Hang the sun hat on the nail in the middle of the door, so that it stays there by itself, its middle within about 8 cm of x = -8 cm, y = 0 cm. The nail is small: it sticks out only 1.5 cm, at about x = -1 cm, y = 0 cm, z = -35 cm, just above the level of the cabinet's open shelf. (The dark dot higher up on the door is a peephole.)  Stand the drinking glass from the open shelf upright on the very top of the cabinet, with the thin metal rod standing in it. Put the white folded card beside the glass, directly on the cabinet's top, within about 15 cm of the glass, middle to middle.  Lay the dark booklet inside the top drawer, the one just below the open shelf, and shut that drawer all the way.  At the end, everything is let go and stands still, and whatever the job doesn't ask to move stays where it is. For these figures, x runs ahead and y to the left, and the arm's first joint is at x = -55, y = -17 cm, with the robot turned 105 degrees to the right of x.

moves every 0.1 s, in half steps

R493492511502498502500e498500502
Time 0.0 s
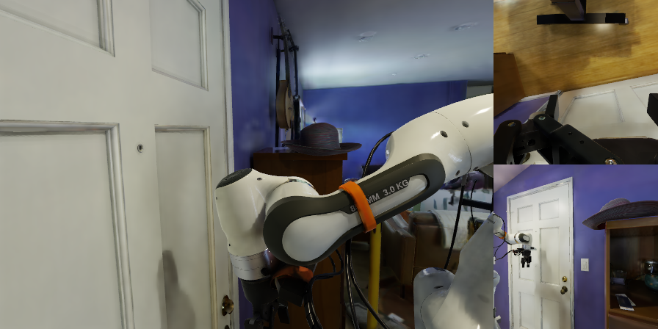C508 R515611373522597507457516411088e617519360

R476468544503496506500e495498508
R450430600511490513500e489496515
R426386668518486520500e482492524
R419344735526484523500e473490534
R440378687519488514500e473492528
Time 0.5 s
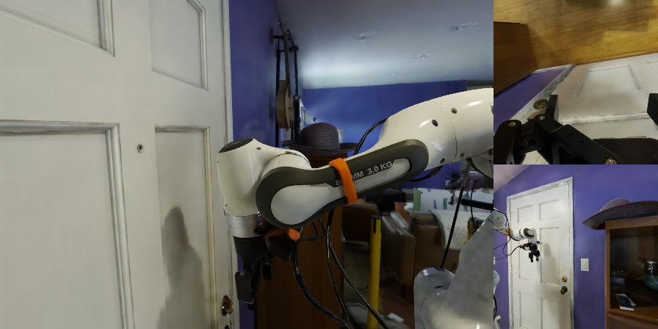C508 R507595396512598518460521411088e616518363

R456358727525488512500e467490533
R485332778537490508500e464490539
R495364723532494503500e469492533
R533336764536498499500e468492537
R527388679526498497500e473494528
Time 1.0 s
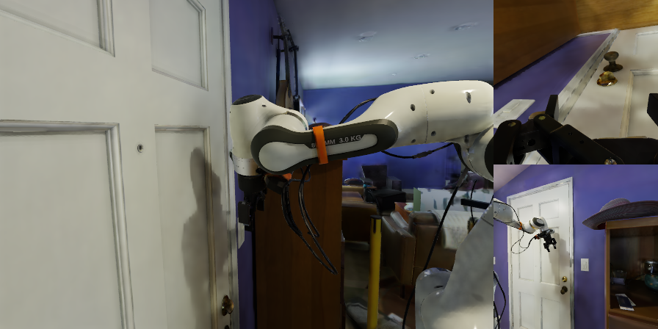C508 R506568441505593537461536415088e613517368

R572350734537502492500e473494534
R556392666527502491500e478496524
R610352718536508485500e477496532
R582392655525506488500e478496524
R632358690532512481500e477496530
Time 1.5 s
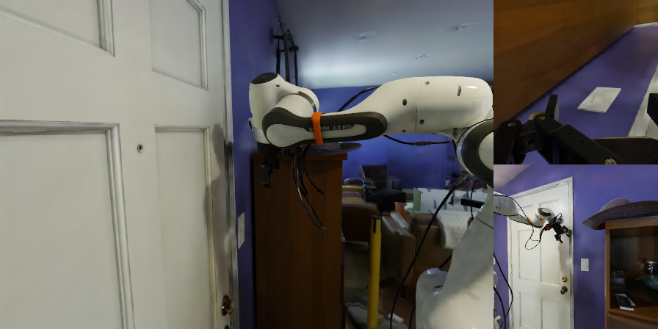C508 R521547474509584554461553425088e612517372

R674340700535518475500e477498532
R640374654526514478500e477498528
R650376637522516476500e477498528
R634390607520516476500e477498526
R611408583516514477500e478498522
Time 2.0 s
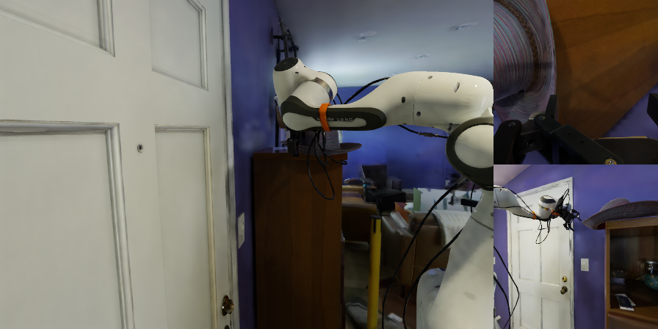C508 R552522504525570567461571441088e611517376

R569440551510510483500e480498516
R532468525505506488500
R511484511501504490500
R505490507501504492500
R508490505501504494500
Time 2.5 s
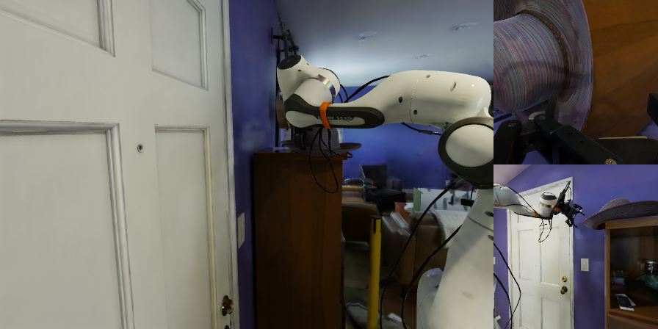C508 R557517509530567568462574444088e610517377

R510488503501502494500
R508490503
R504494500
hold
hold
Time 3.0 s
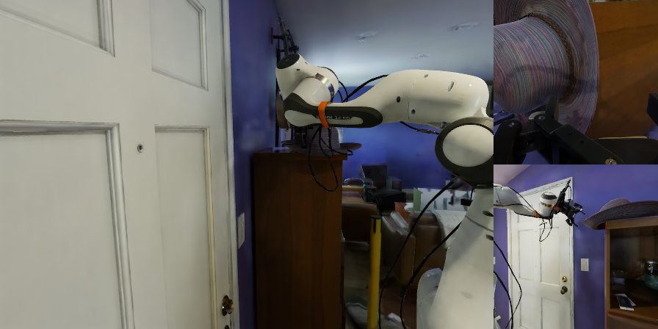C508 R558516509532566568463575445088e609517378

hold
hold
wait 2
R490510519500510500460
R480522540502522500460
R480538562502528502460
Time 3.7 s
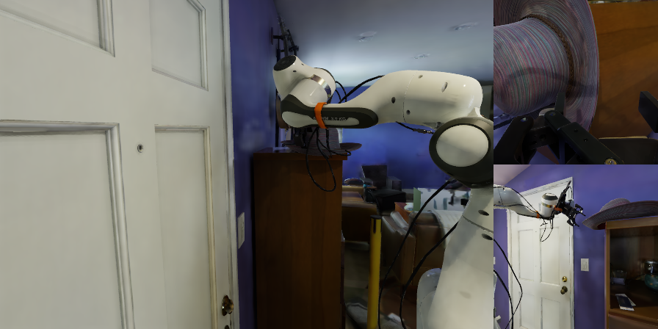C508 R558517510534566567463575445075e607516379

R480552580504530502466
R498558582502524502475
R515560578502516504485
R513540555501508508494
R507522533503502510500
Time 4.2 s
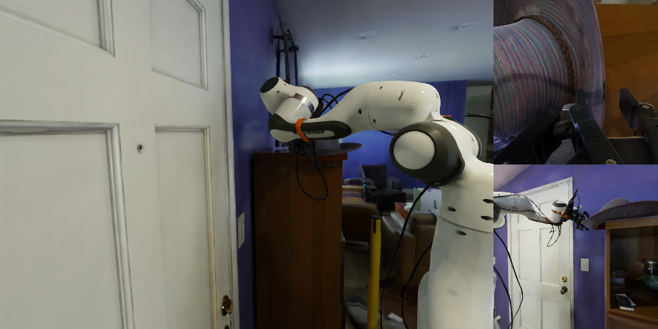C508 R559527523546564562459577451040e595517387

R496508516503500512460
R491502507503498512460
R489504507503498512463
R489506507501498512473
R493508505501498510483
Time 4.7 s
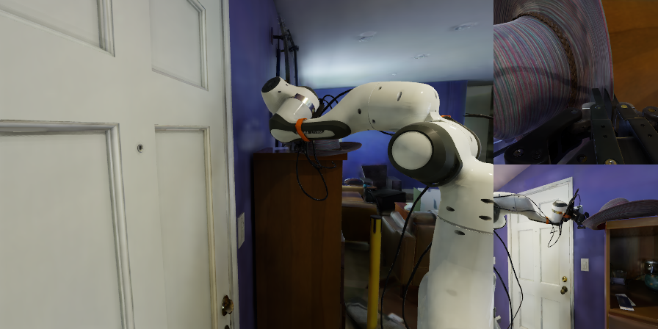C508 R559527524544564563457576452008e595517387

R496506504501500508492
R495478493500500504493
R493448487498500502493
R494418481
R494394475
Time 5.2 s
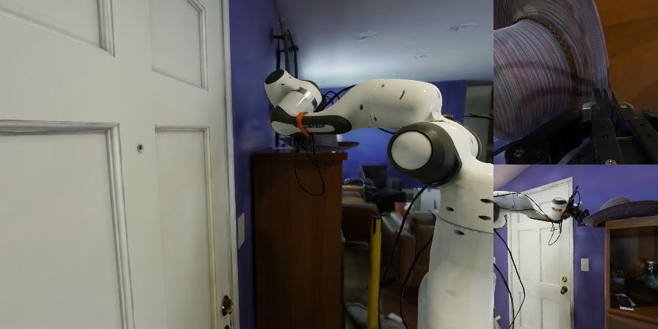C508 R558521524540566564453574452007e595517387

R496416480499500494493
R495446485497500492493
R497476492497502492493
R499490494495502491493
R501492494495502491493
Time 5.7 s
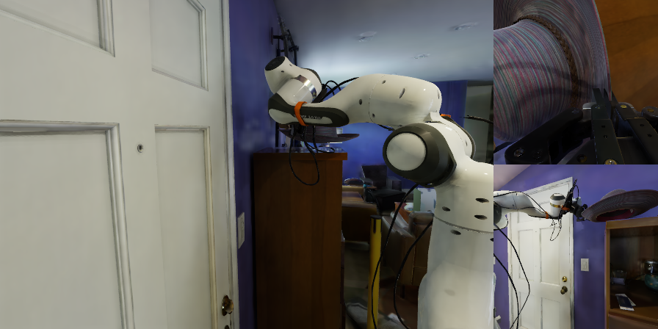C508 R557513522539566565453574453007e593517388

R503492492497502492493
R503490494497502494493
R501492494
R500494496
hold
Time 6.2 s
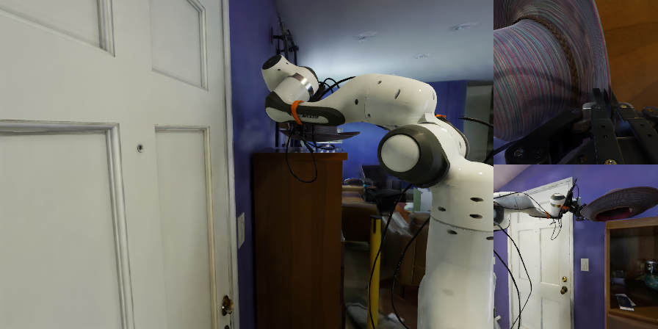C508 R557512521542566563455575451007e591518389

hold
hold
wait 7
R497496472500502502493
R491490443499502506493
R490488439499502506493
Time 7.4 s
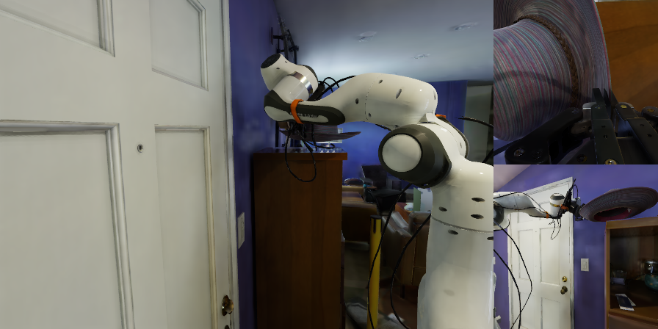C508 R556512518542567562455574451007e592518388

R485486422501504508493
R486488412501504510493
R485490404501506510493
R489496423501504510493
R490496421501504510493
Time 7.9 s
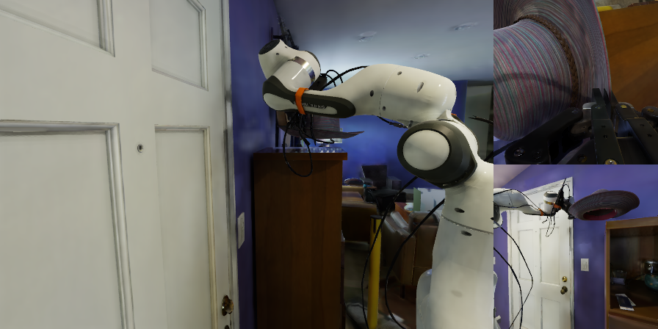C508 R553508504540569560450571451007e596517384

R490498417501504510493
R487496406501506510493
R489498423501504508493
R486500420501504508493
R486502418501506510493
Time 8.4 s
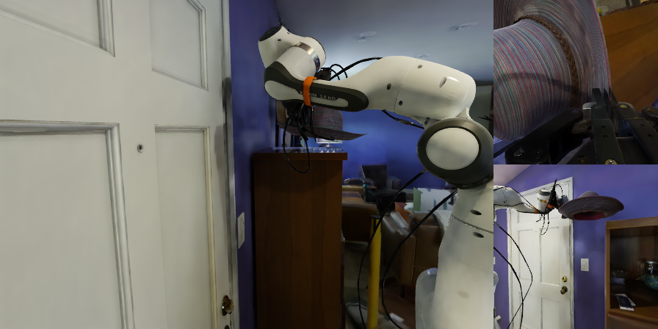C508 R551506491538572558446568451007e600516380

R481504408499508510493
R483504424499506510493
R479510424499506512493
R476518419498508516493
R469524409496508518493
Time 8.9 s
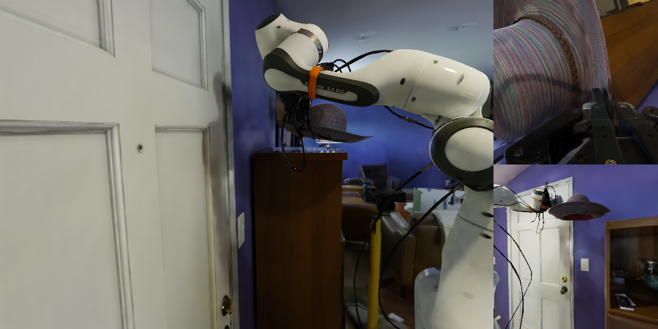C508 R547505475536575556439564453007e602516377

R471524423496506516493
R467528422494506518493
R465536420494508522493
R460542414492510523493
R469536429494508520493
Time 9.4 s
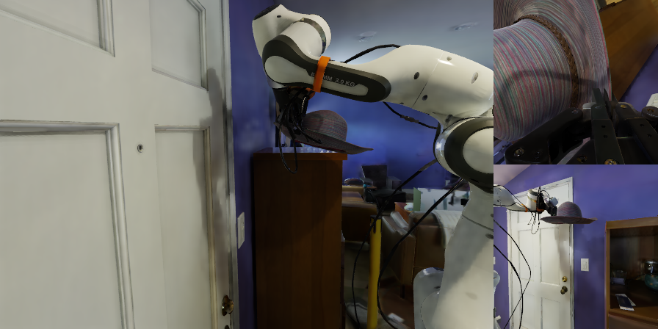C508 R540509462530580552431556454007e604516375

R465542428494510520493
R461548428494512524493
R456556419492514525493
R466548432494510522493
R464552434494510522493
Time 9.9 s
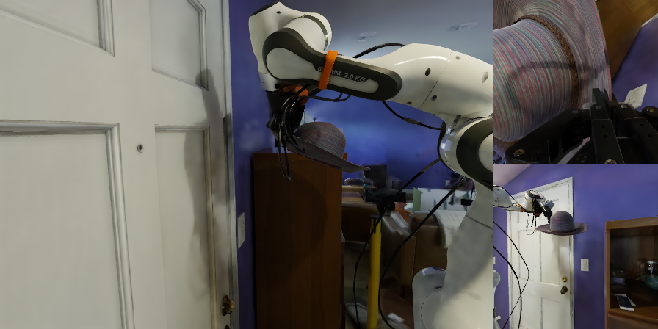C508 R533515450524585548422546457007e607516373

R460558434492512525493
R452566431491514529493
R457554446494510524493
R457556446496510526493
R453560441495510528493
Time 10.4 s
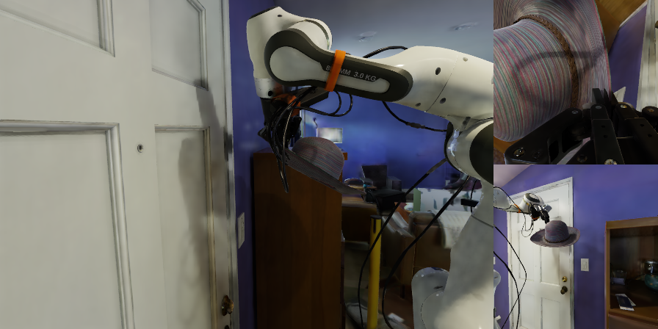C508 R526523441516589542414534461007e610517372

R448568433493512531493
R459556444494510525493
R459558442494510525493
R458560438493512527493
R453568429493512529493
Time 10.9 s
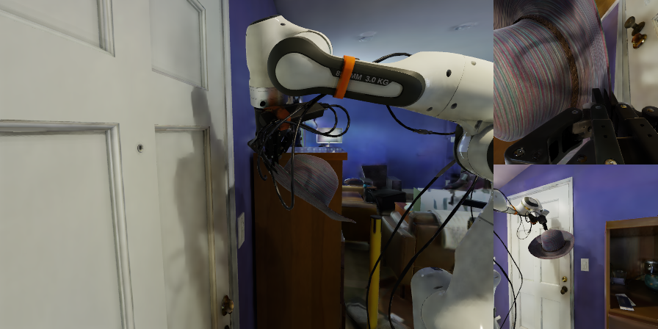C508 R519531432508592538409522466007e614517370

R464556440494510525493
R464558438494510525493
R462560434493512527493
R457566428491514531493
R468556439492512525493
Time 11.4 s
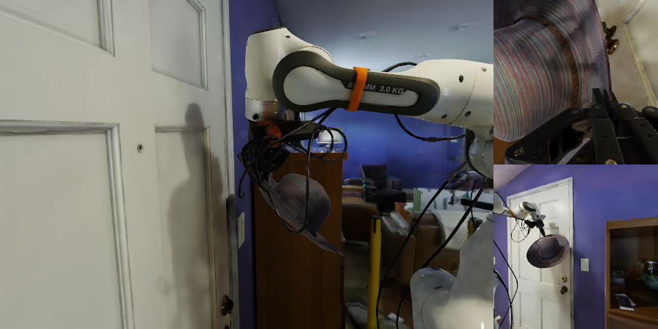C508 R510541421497594535404508471007e620519368

R470558437492512525493
R466560434491512527493
R461566426491514529493
R470556437492512525493
R472558435492512525493
